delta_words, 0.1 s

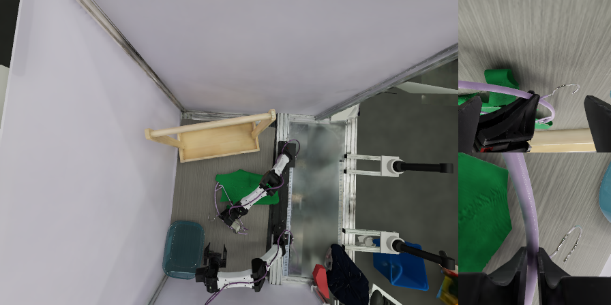R -57 1214 -380, -42 70 -58, -65 -68 -35, 10. L -82 1134 -543, 2 99 16, -100 1 7, 88. Camera 1258, 0 100 6, 100 0 0

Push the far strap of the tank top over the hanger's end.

R right 6 down 7 away 2 ccw 1 tipright 1 close 10 L open 1
